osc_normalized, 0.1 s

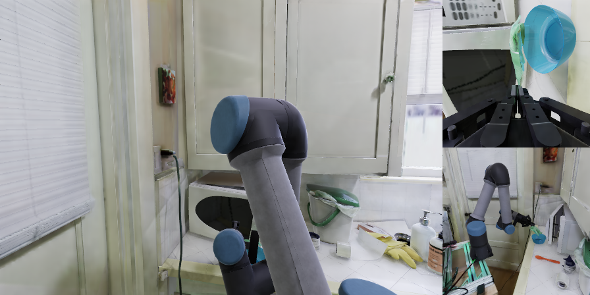R 450 -7 132, 70 -56 -43, -25 37 -89, 1. Camera -155 427 539, 84 -53 -10, -53 -85 0

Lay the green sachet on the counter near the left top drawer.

[-0.016, -0.033, 0.009, 0.005, -0.011, -0.057, 1.00]
